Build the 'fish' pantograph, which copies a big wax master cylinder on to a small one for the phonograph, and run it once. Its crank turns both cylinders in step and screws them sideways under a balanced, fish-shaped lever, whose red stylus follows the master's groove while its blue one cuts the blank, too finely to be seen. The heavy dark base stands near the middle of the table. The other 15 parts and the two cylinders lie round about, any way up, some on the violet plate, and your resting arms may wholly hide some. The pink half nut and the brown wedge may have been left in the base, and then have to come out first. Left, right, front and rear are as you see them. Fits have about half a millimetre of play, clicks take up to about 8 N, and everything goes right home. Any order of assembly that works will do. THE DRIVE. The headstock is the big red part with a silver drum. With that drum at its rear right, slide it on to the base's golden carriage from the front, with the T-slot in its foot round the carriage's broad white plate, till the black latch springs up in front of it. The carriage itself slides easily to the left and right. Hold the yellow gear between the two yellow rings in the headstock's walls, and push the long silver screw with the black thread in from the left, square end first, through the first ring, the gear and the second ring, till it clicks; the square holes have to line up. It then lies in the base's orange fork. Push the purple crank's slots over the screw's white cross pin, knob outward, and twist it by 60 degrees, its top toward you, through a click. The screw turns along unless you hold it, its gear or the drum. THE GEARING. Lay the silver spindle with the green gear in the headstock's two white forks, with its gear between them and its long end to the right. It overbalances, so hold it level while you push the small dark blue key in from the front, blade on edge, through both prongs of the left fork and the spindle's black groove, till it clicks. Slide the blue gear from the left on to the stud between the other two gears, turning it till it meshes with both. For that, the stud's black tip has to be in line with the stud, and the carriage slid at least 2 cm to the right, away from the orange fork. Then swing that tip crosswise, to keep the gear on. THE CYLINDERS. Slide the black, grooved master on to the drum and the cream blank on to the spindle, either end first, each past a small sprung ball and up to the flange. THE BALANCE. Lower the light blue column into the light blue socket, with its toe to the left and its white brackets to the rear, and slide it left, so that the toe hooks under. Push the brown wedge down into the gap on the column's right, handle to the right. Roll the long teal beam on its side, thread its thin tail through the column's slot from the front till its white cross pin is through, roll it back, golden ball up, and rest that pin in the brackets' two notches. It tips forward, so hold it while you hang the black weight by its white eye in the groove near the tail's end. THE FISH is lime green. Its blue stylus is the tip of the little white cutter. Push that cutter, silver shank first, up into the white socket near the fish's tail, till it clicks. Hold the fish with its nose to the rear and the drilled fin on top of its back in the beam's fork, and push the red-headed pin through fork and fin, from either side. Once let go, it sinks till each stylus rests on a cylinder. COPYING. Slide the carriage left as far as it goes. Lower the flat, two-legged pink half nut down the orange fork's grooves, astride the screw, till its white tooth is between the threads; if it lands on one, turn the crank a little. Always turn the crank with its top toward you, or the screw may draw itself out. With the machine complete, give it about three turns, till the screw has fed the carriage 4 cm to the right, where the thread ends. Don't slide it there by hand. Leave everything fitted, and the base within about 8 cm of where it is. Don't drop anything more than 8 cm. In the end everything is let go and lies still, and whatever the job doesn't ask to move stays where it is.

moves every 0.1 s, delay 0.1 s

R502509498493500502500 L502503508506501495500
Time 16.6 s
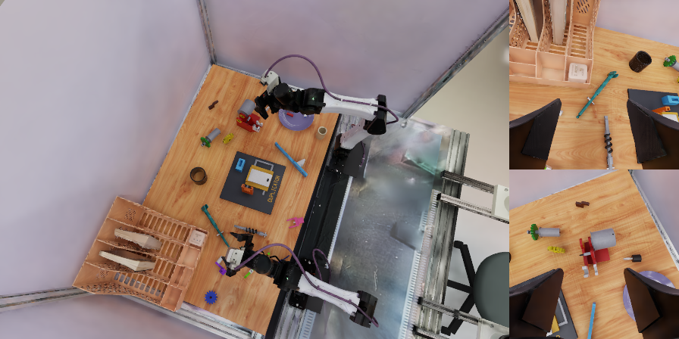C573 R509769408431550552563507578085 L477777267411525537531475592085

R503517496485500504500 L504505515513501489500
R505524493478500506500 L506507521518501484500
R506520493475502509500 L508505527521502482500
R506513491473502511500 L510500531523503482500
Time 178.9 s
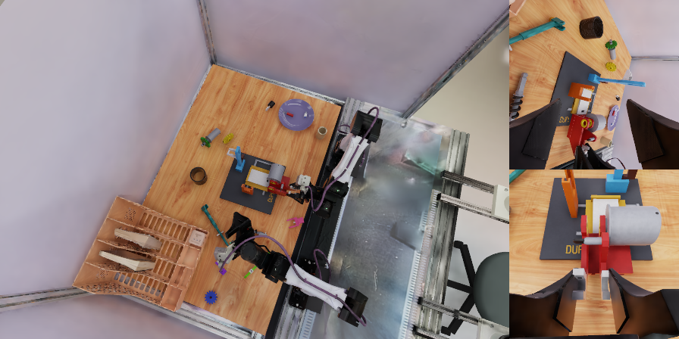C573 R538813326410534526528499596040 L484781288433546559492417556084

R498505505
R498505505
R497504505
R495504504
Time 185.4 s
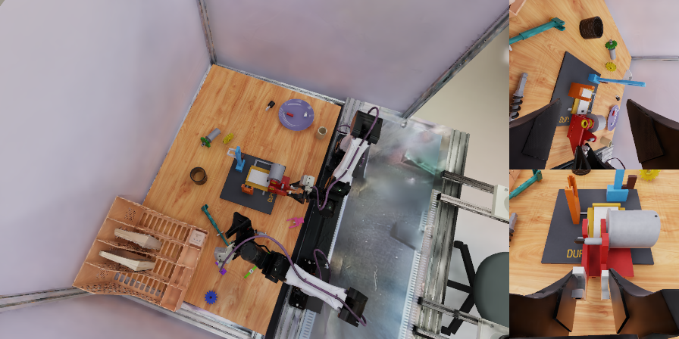C573 R539813327406524525526501597040 L484781288433546559492417556084

R498503503
R497502501
R496501499
R495501498
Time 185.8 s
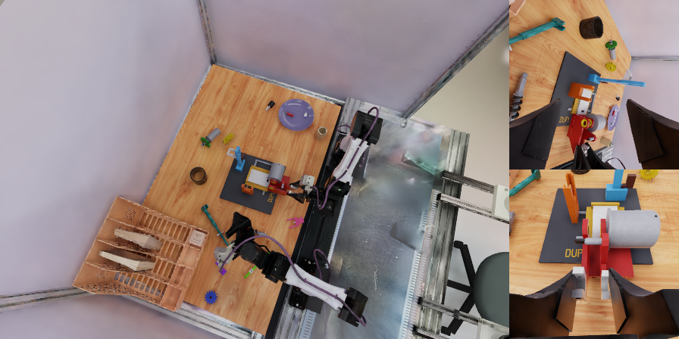C573 R539814327406524525526501597040 L484781288433546559492417556084

R495501498
R494501500
R493501503
R492501503
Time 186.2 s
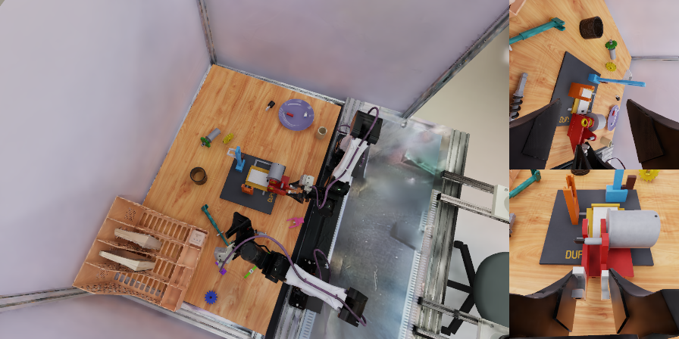C573 R538814328406523526527501596040 L484781288433546559492417556084

R492500501
R492500501
R493500500
R494500500
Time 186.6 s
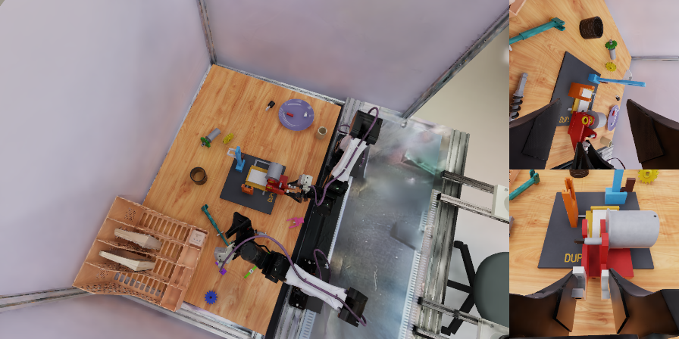C573 R536814328406522526527501596040 L484781288433546559492417556084

R495500499
R496500499
R496500499
R496500499
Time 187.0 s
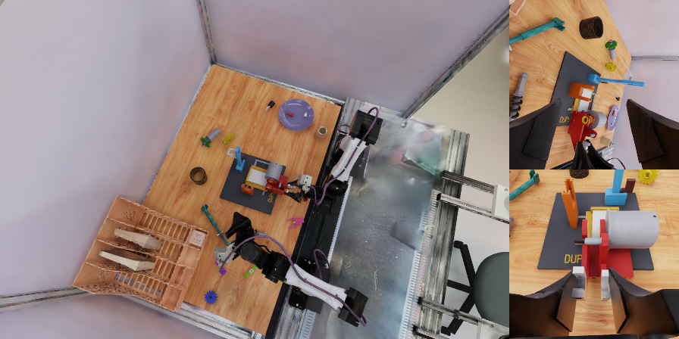C573 R536814328406522526527501596040 L484781288433546559492417556084

R496500499
R496501499
R497501500
R500502499
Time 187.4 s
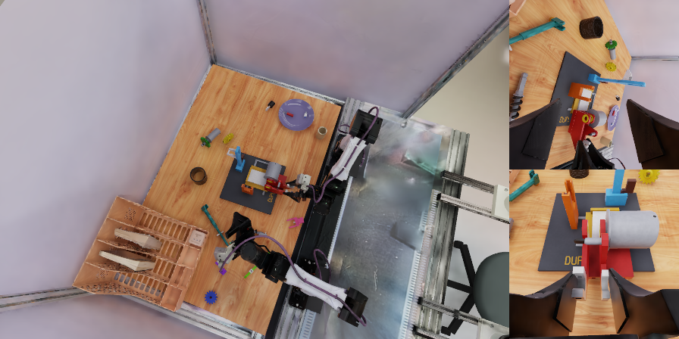C573 R535814328406523526527501596040 L484781288433546559492417556084

R503502498
R503502498
R503502498
R503502498
R503502498
R502502498
R502502499
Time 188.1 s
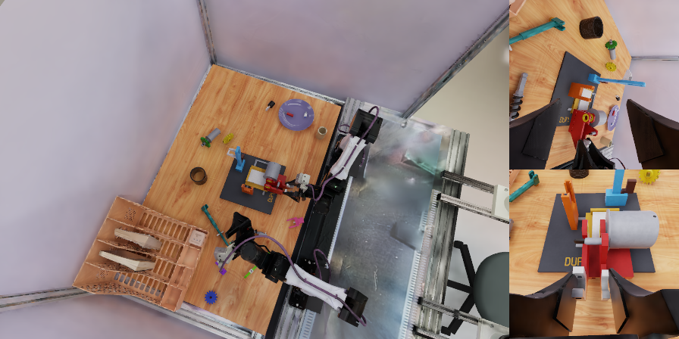C573 R534813329406524526527502596040 L484781288433546559492417556084

R501502499
R498502499501500501490
R495502499
R494502500
R492503501
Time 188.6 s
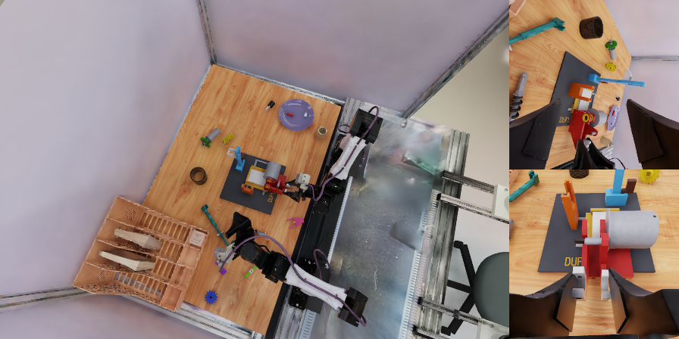C573 R534813329406524526527502596040 L484781288433546559492417556084

R492502501
R490501502
R489500501
R489499501
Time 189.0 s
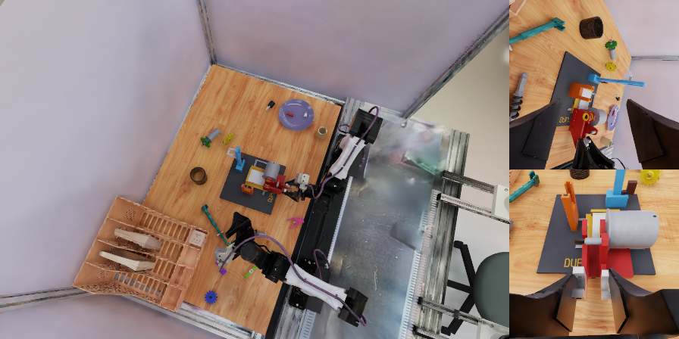C573 R533814329406523525526501596040 L484781288433546559492417556084

R491499500
R493499500
R494500499
R495500499
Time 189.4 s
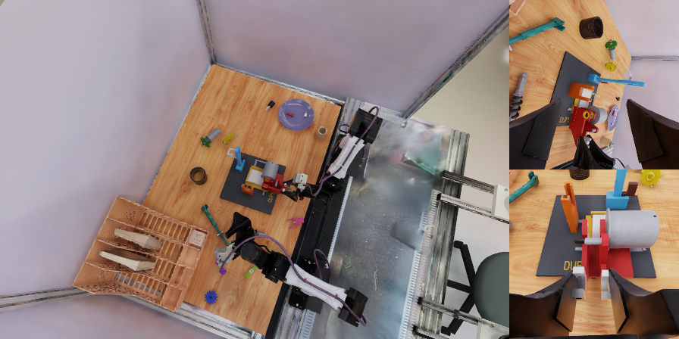C573 R532814329406523525526501596040 L484781288433546559492417556084

R495500499
R495500499
R495499499
R496500499
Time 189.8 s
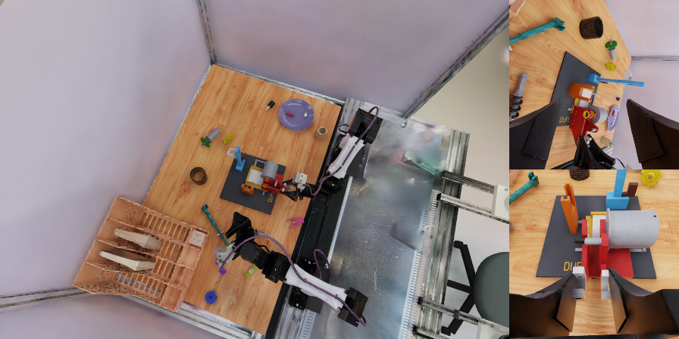C573 R531814330406523525526501596040 L484781288433546559492417556084

R498500498
hold
hold
R497500499
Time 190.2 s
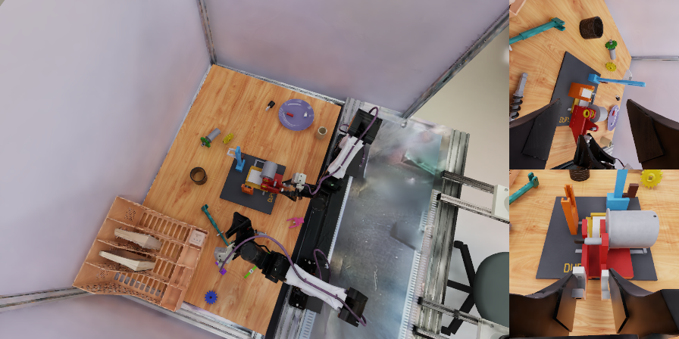C573 R531814330406523526526501596040 L484781288433546559492417556084

R493500500
R491501501
R490501503499501501490
R494501502
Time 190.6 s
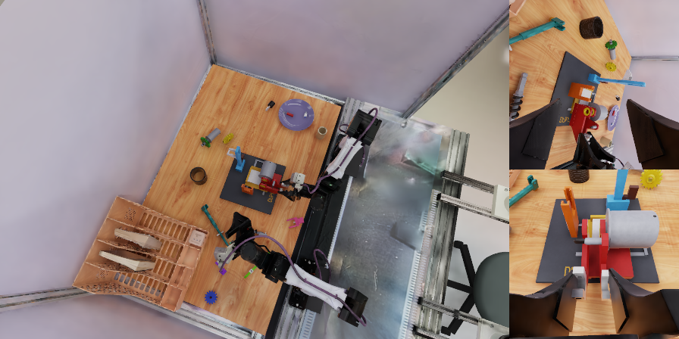C573 R529814330406522526527502596040 L484781288433546559492417556084

R494500502
R494500504
R495500503
R494499503
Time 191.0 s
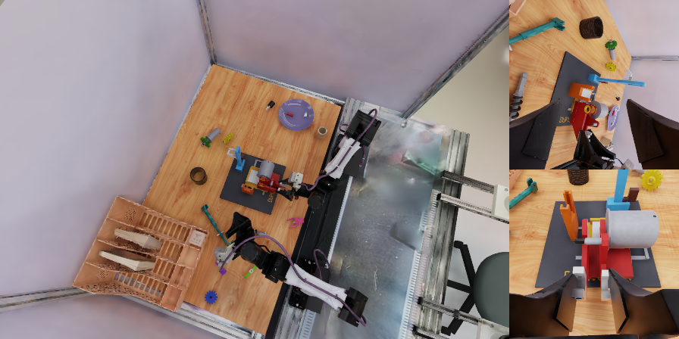C573 R527814330406522527528502596040 L484781288433546559492417556084

R493499502
R494499502
R496499501
R498499501
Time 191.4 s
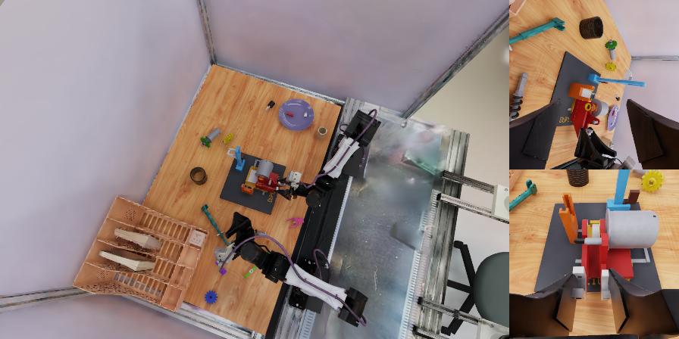C573 R525814331406522527528502596040 L484781288433546559492417556084

hold
hold
hold
hold
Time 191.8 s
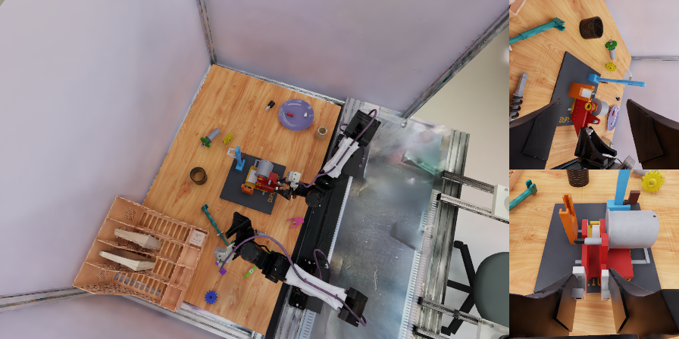C573 R525814331406522527528502596040 L484781288433546559492417556084

R495500501
R489500503
R485500505
R484500506
R484500506
